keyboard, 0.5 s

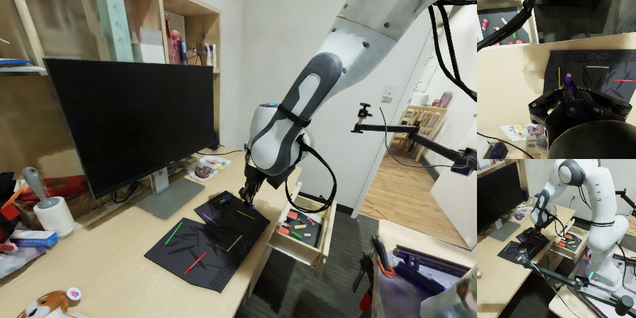R 61 436 528, -9 99 5, -56 -1 -83, 13. Camera 526, 3 45 89, 100 -6 0

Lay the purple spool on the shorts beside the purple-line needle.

> a75 f29 s1 i1 e3 j1 x13
